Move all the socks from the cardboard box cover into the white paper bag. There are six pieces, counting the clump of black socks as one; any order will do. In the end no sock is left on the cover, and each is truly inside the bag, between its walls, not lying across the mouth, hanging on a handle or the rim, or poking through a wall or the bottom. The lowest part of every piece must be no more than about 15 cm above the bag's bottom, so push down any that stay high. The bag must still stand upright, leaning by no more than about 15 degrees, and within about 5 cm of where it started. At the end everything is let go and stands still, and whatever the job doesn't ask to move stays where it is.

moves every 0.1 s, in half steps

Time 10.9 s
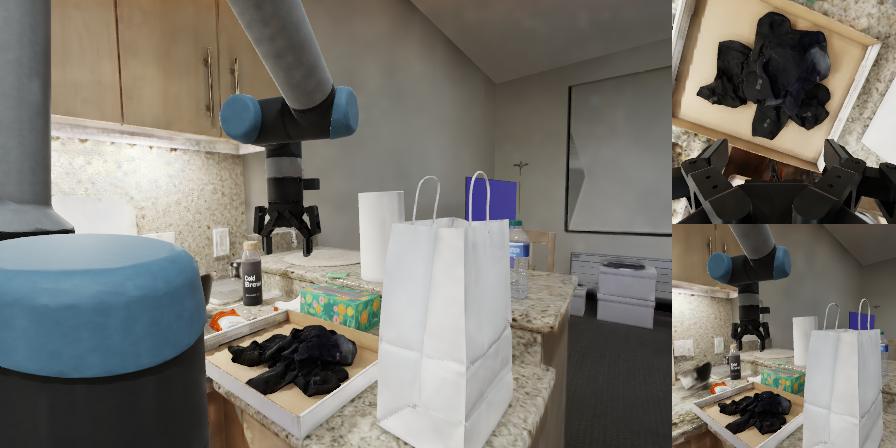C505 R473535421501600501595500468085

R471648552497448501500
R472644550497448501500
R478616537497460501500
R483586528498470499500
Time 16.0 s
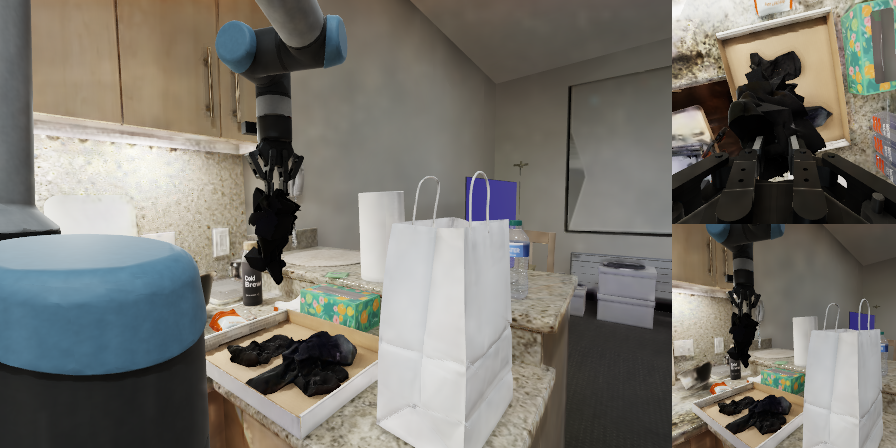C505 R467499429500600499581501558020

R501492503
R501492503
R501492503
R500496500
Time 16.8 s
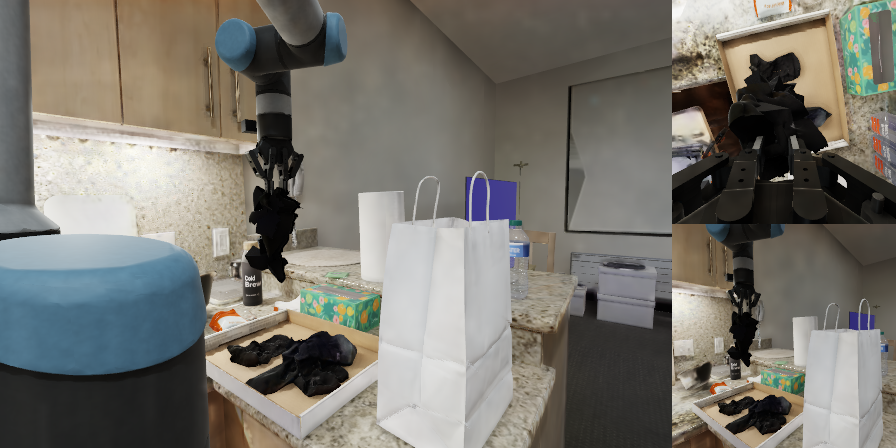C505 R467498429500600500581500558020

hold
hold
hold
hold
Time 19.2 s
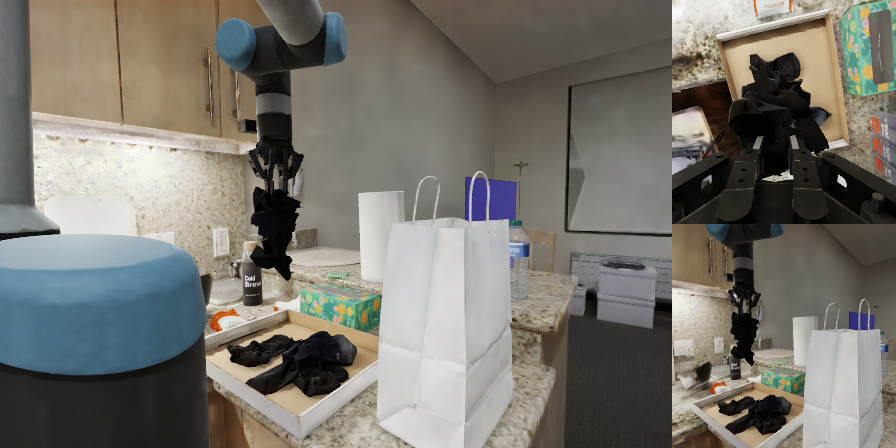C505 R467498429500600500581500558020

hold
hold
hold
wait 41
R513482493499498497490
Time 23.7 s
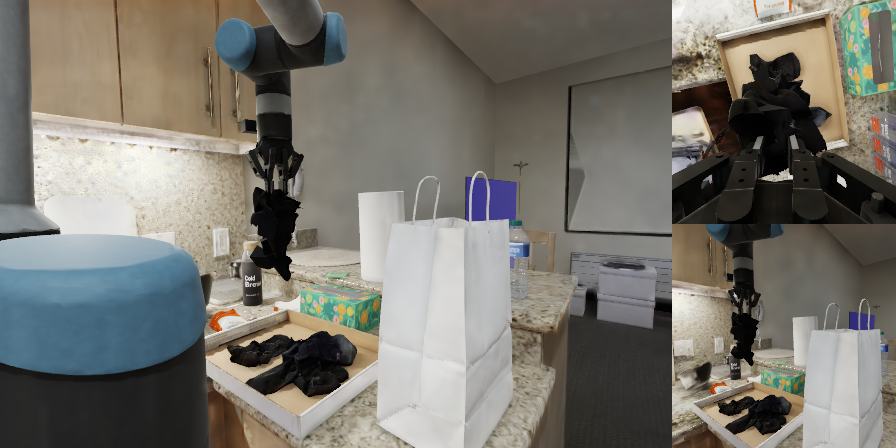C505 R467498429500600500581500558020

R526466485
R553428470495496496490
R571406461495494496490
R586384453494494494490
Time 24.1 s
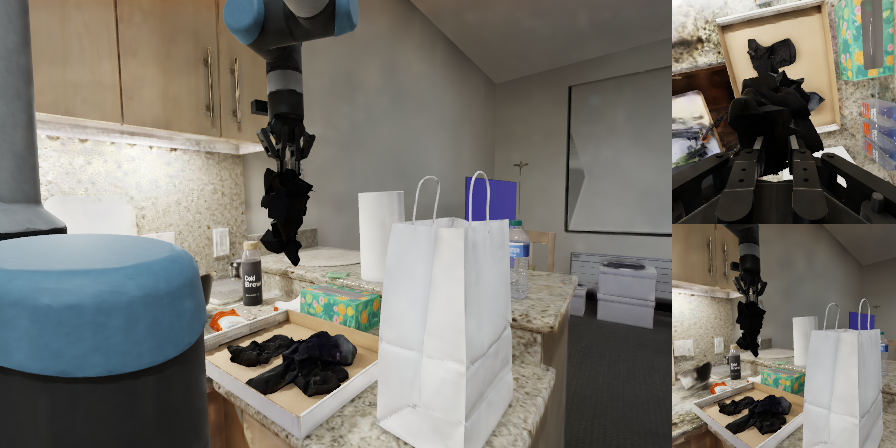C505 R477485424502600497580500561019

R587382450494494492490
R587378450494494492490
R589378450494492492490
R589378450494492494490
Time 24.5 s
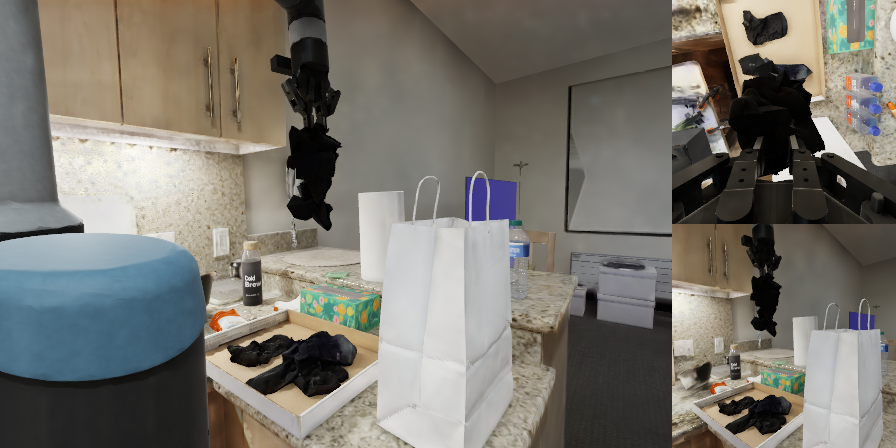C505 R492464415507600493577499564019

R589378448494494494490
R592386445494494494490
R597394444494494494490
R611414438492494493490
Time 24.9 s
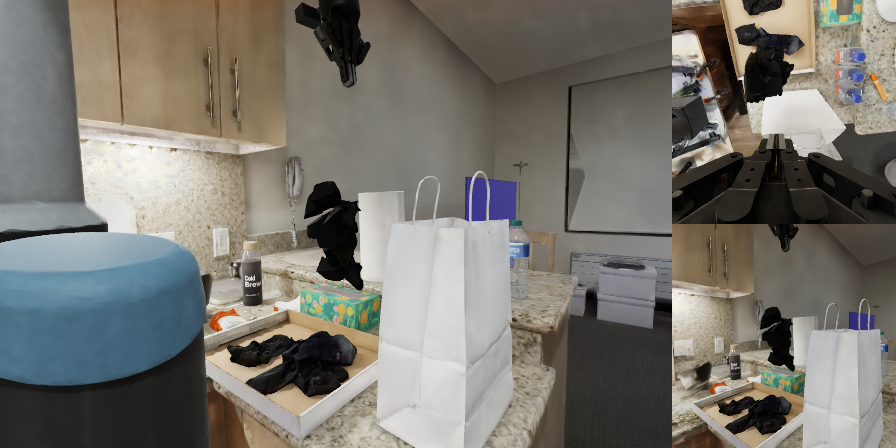C505 R509444404511599489574499567002

R619432432492494493500
R500500500500500500500
R500500500500500500500
R479508512
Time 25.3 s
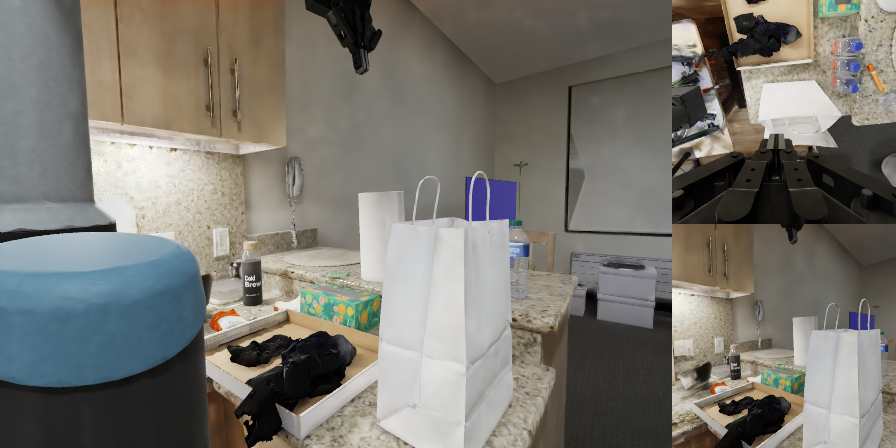C505 R515441401513598488574499567001

R538482480
hold
hold
hold
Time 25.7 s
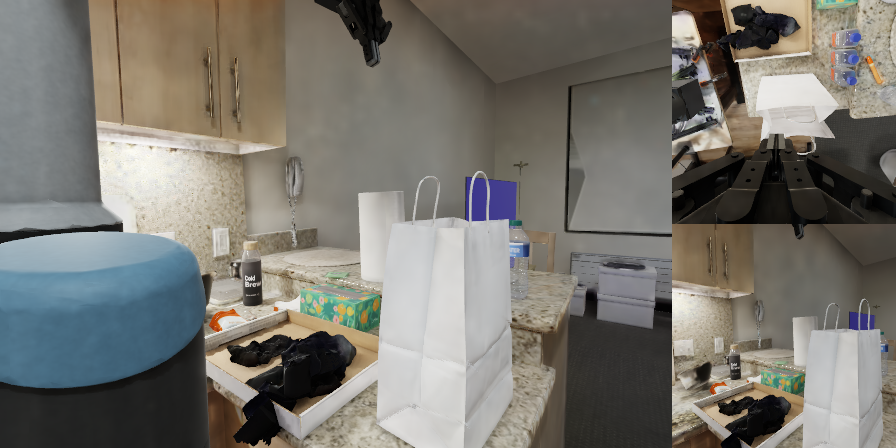C505 R517440400513598488574498567001

hold
hold
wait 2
R489520496502508501540
R477540493504516499540
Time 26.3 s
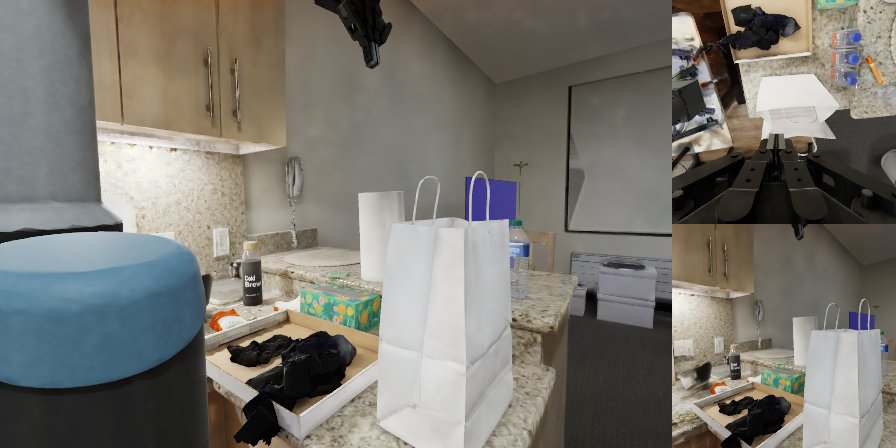C505 R516441399513598488575498566009

R455582484507534498540
R440608477509546497540
R427630471509556499540
R425632471511556499540
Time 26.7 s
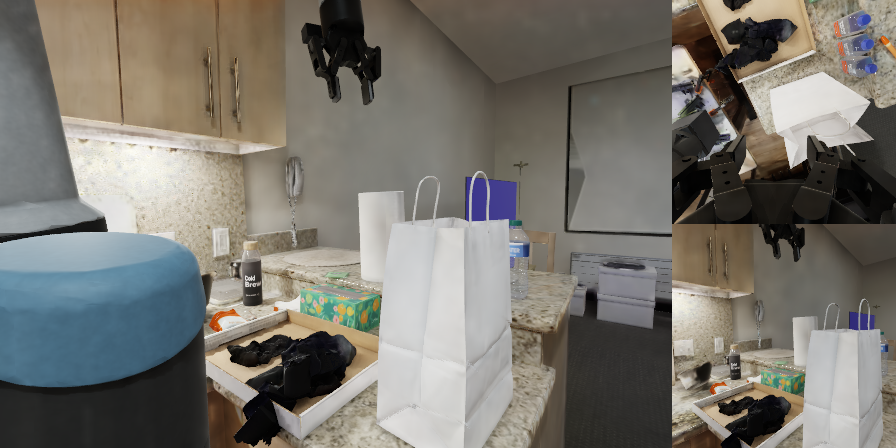C505 R506461396511599489591495542062

R425636471511558499530
R425638471511558497517
R425636471509558499500
R423636470509558499500
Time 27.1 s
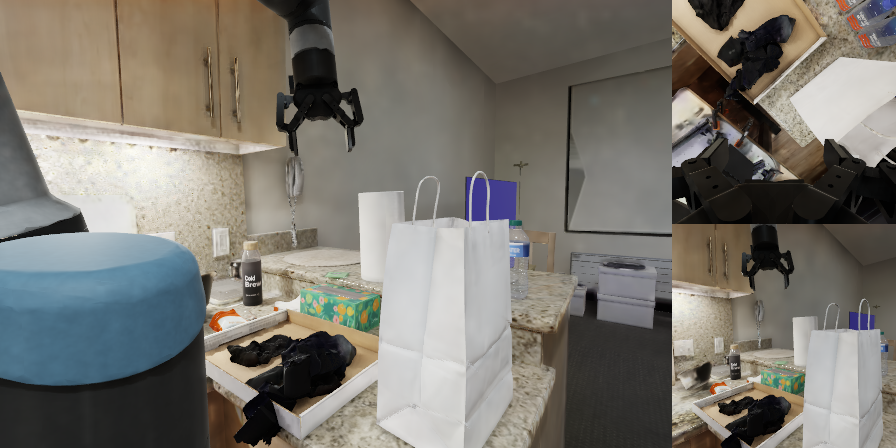C505 R493485390508599492600493507085

R423636470508558500500
R423636470508558500500
R425636471508556500500
R427638471508558500500
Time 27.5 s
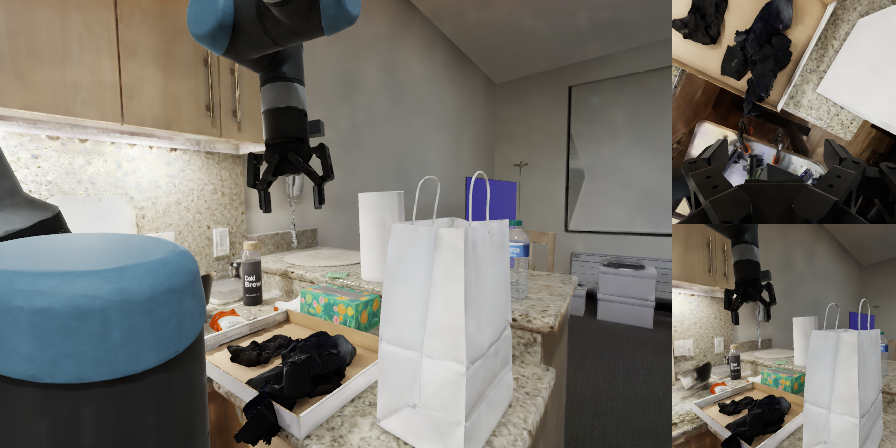C505 R479510385505600494595493471085

R433642473508556502500
R439646473508556502500
R451650474505540504500
R462654475503528503500
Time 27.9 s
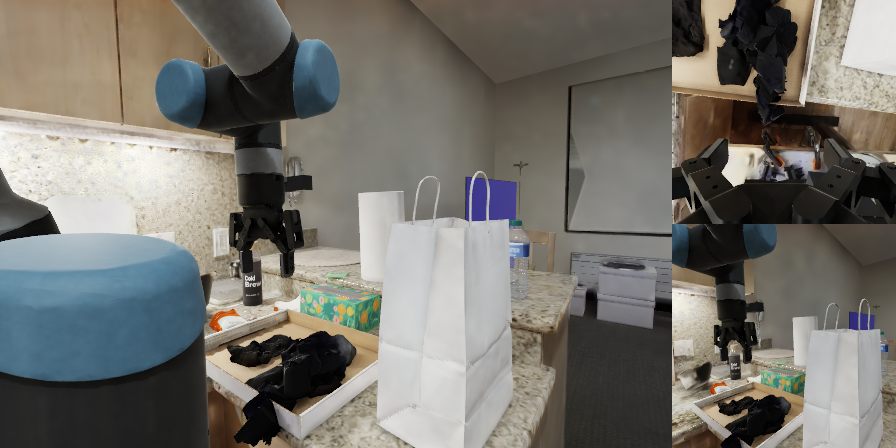C505 R469536381503600498582497443085

R473652479503518503500
R477650480503518503500
R484618485503516503500
R487590488501512503500
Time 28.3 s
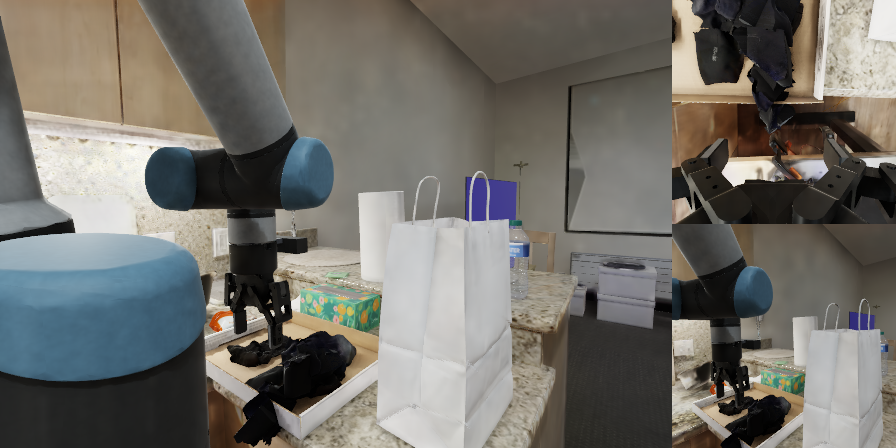C505 R466560378500600499576499435085

R494542492501506503500
R497520495
hold
R499502497
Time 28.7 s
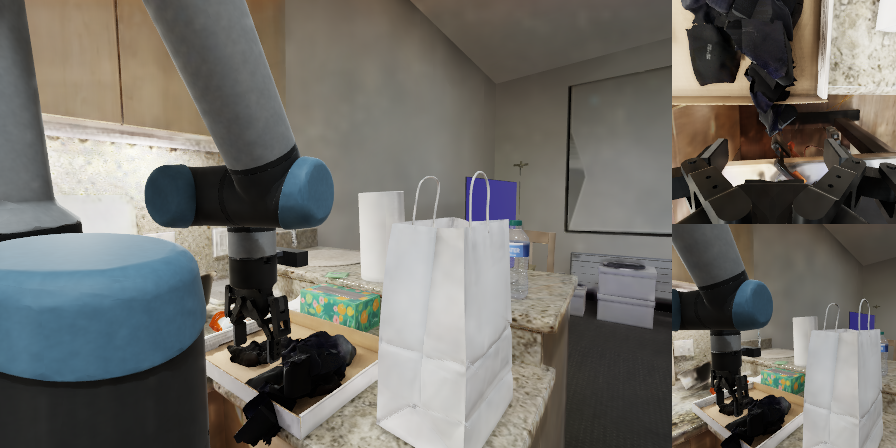C505 R465564378499600500575500434085

hold
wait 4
R501522498
R501542498
R501576498
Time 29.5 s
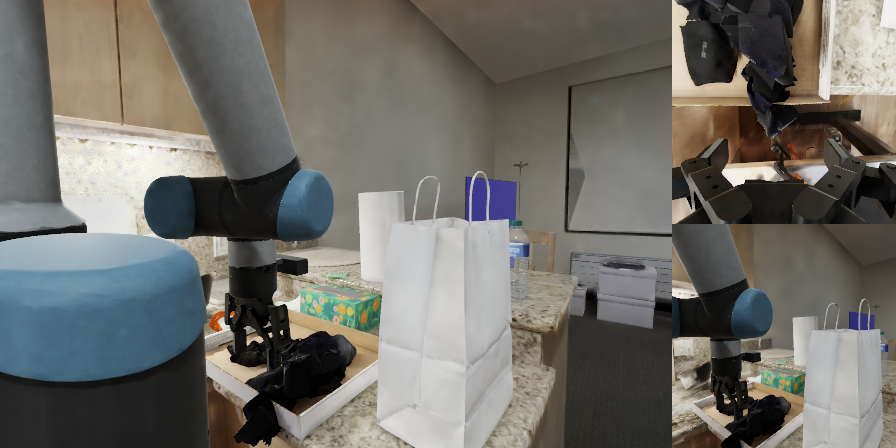C505 R465569378500600500575500433085

R501592498
R499596497
R499586497
R499572497
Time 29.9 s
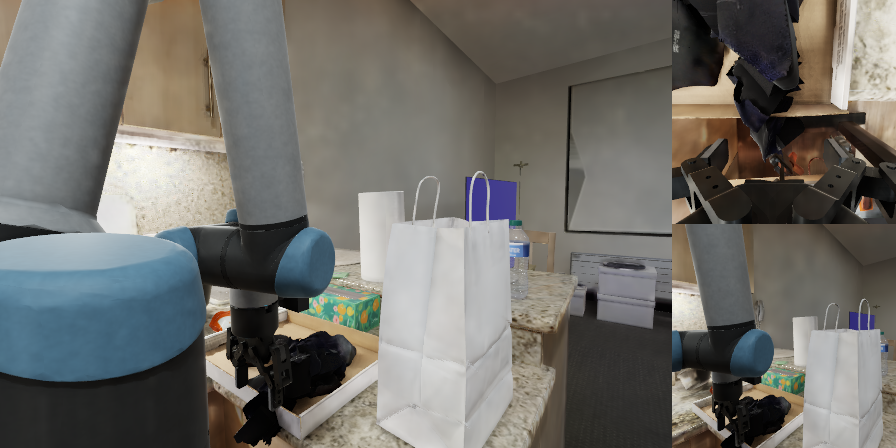C505 R465584378500600500575500433085

R499568497
R499560497
R501556498
R500534500500500500460
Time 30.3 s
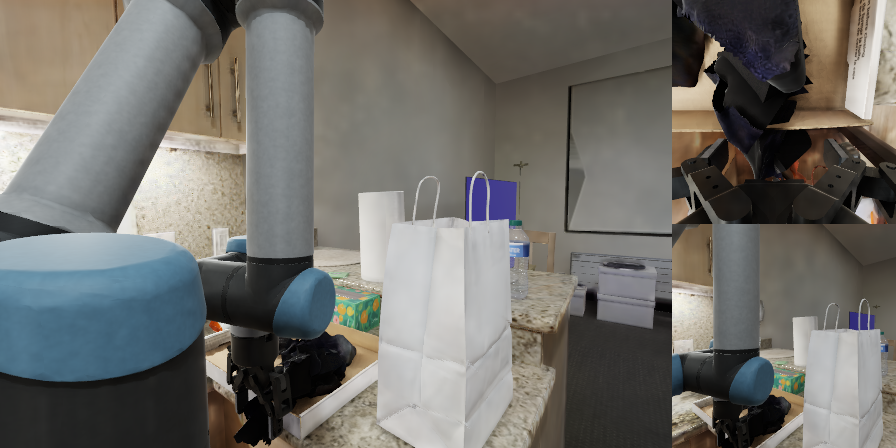C505 R465595377499600500575500433084

R502516501500500500460
R501502503500500500460
R502500501500500500460
R500500500500500500460
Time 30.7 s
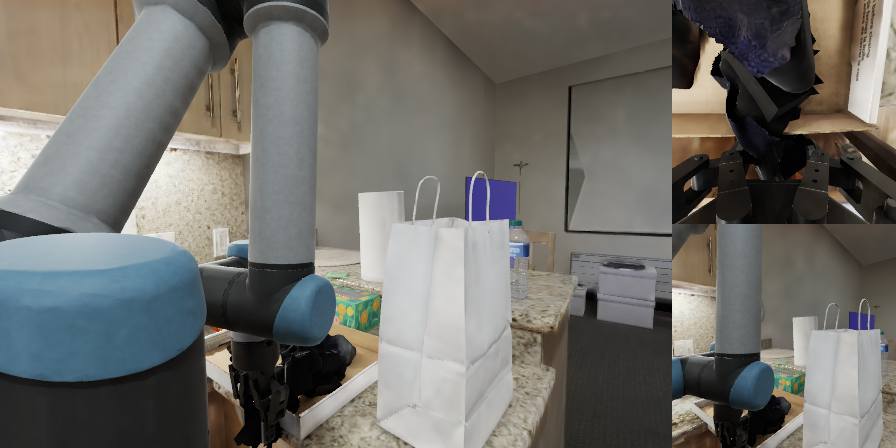C505 R465596377500600500575500433036

R500500500500500500460
R499500502500500500471
R500500500500500500473
R500500500500500500473
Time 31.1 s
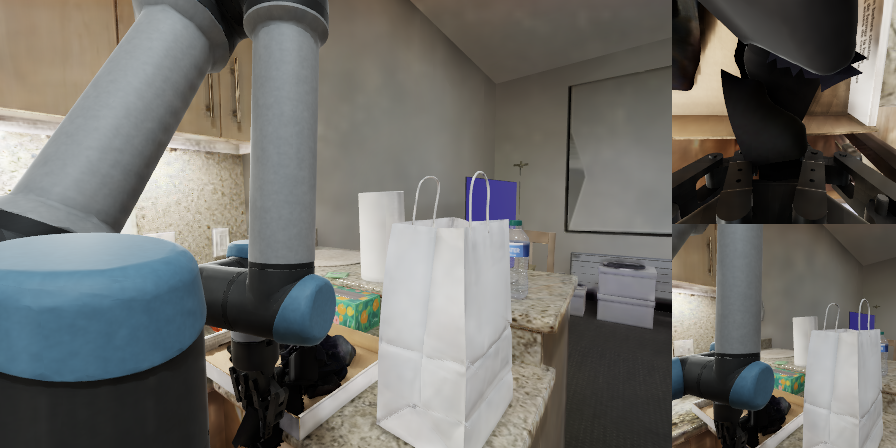C505 R465596377500600500575500433027

R500500500500500500473
hold
hold
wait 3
R500478500
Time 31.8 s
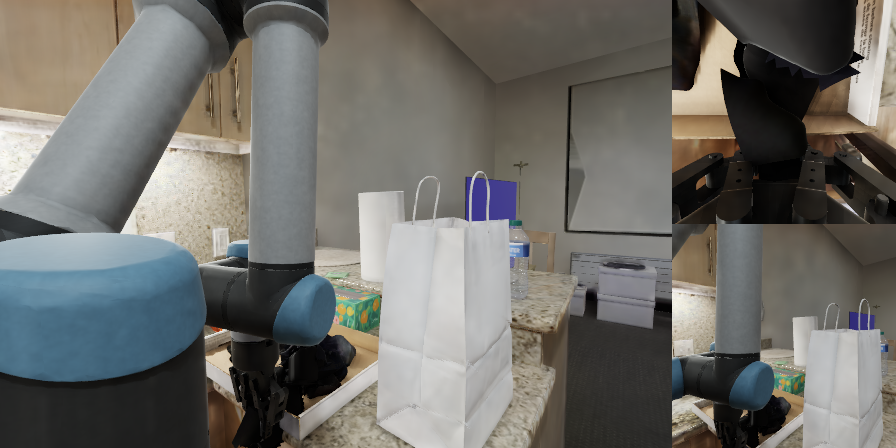C505 R465595377499600500575500433027

R500456500500498500490
R500424500500496500490
R498412499500494500490
R498402499
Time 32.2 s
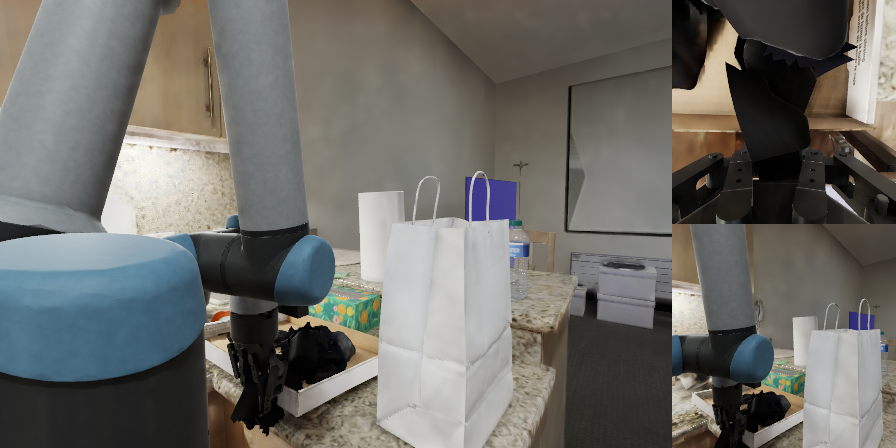C505 R465583377499600499576500435026

R500402500501494498490
R504400508501492498490
R508400515503490499490
R517400534502476501490
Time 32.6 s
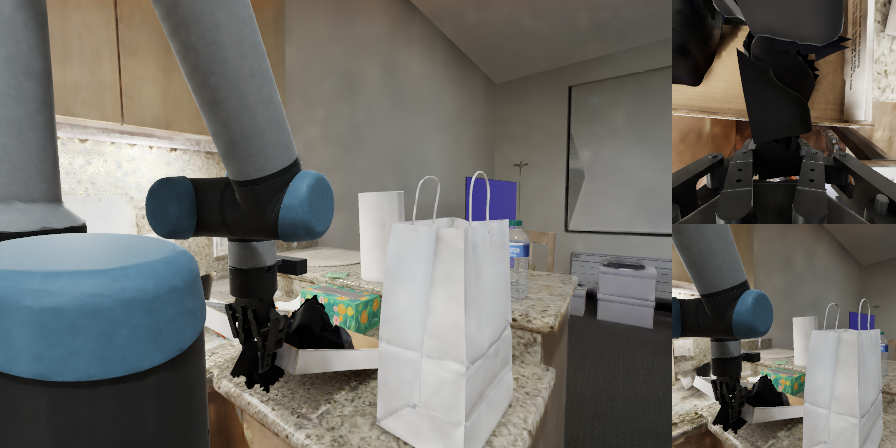C505 R466565378500600499579500439026

R524398545502462501490
R525414548500460500490
R521432540501468498490
R512466523501484498490
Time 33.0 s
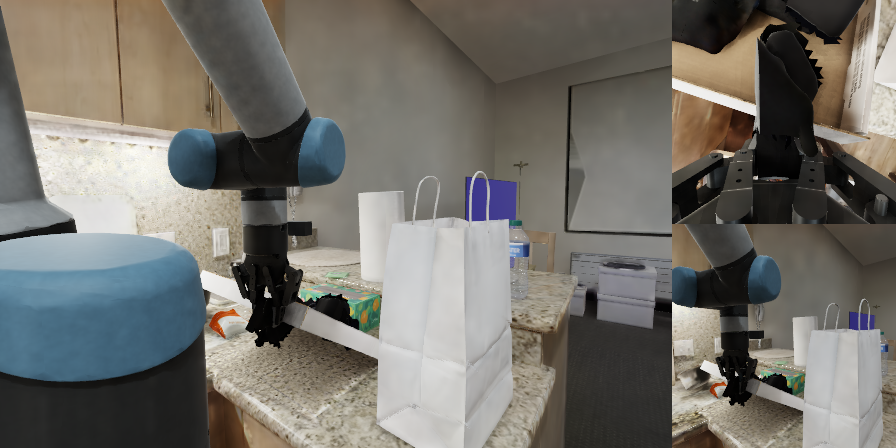C505 R470551386500600499590500457026

R505484512503494499490
hold
hold
hold
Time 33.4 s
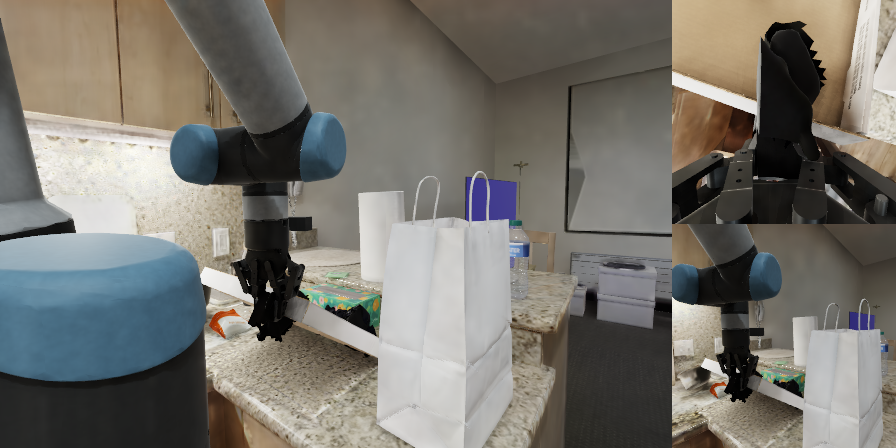C505 R470550386500600500591500458026

hold
hold
hold
hold
R497518491500506500490
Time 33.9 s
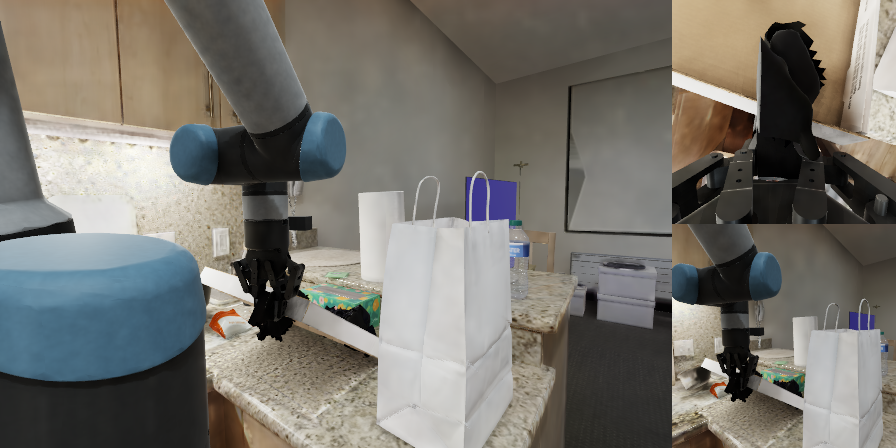C505 R470550386500600500591500458026

R493536483500512500490
R487558473499520502490
R486564471497524501490
R487572469497526501490
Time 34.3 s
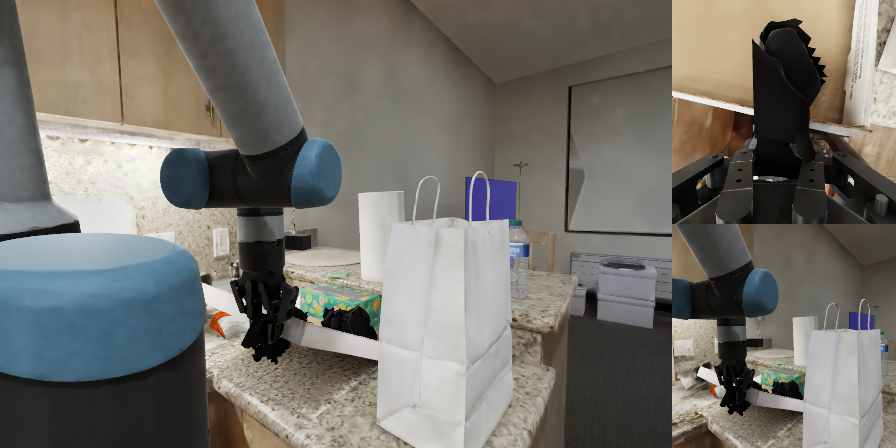C505 R468560382500600500585500448026

R488574471498526499490
R490574478500520500490
R493570483500514500490
R497568489500508500490
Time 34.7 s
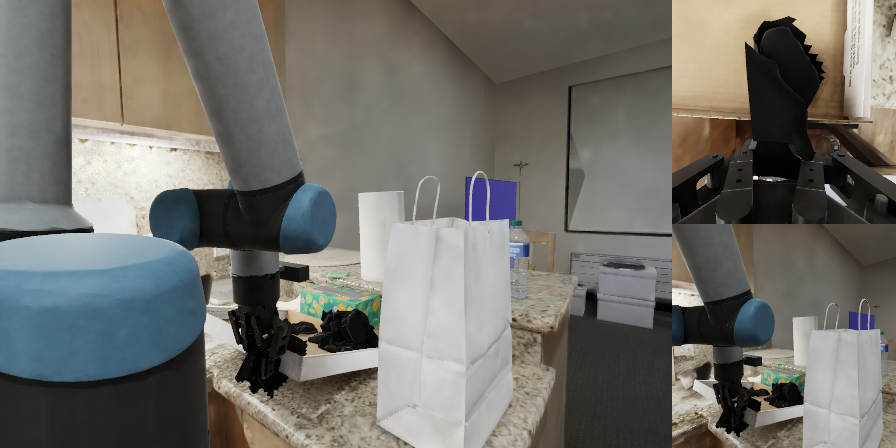C505 R466572379500600500579500438026

R500570492498508499490
R502570494497508501490
R502570494497510501490
R501558496499506502490
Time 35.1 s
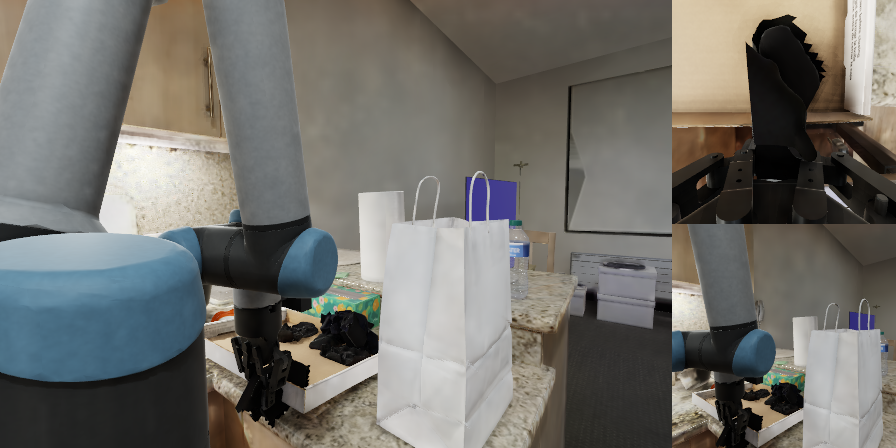C505 R467584378500600500575500434026

R501548496
R501540498
R499540496
R499538497
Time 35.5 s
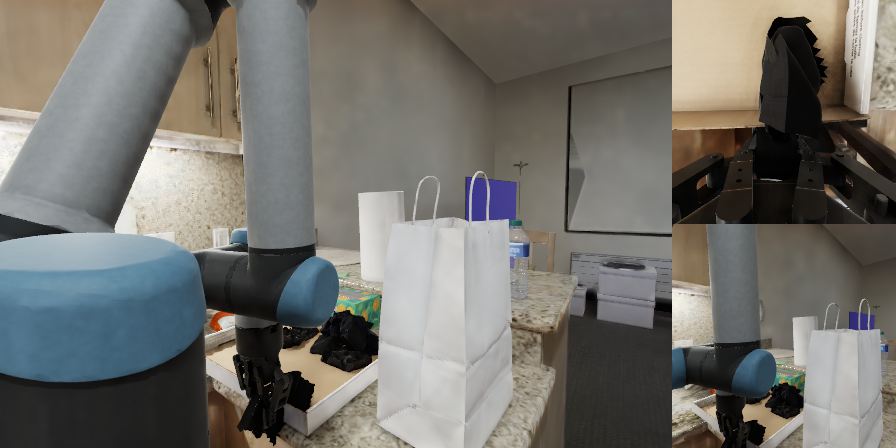C505 R467591378500600500575500434026

R499536497
R499524497
R501512498
hold
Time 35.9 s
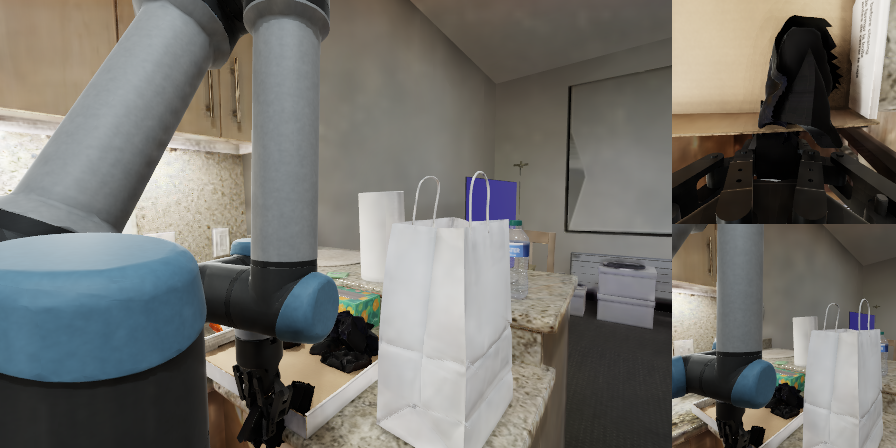C505 R467595377500600500575500434026

hold
hold
hold
hold
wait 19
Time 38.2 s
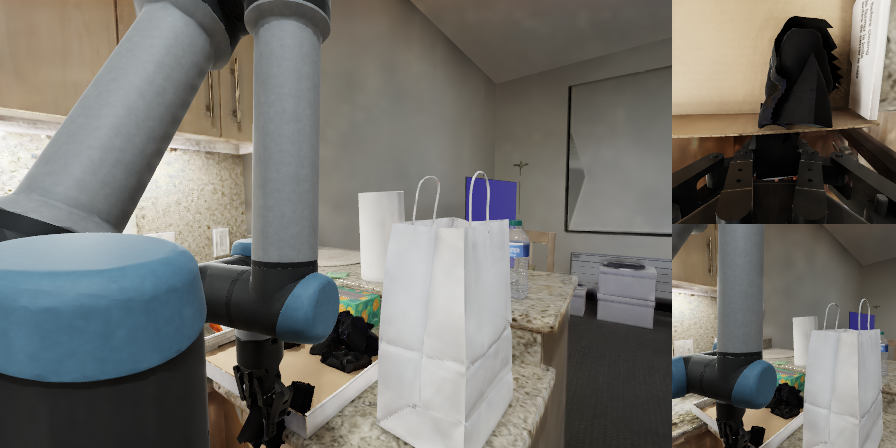C505 R467595377499600500575500434026

hold
hold
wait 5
R490498493
R479496485
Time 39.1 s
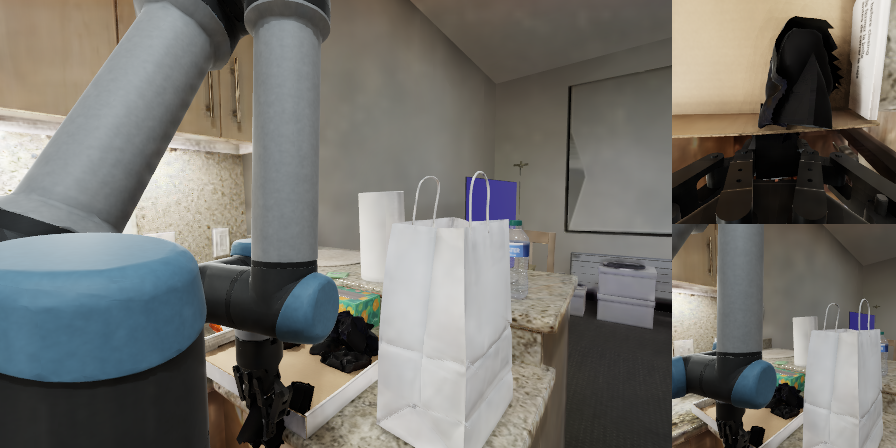C505 R466595377499600500575500434026

R479474485
R487456490
R493442496
R495446496
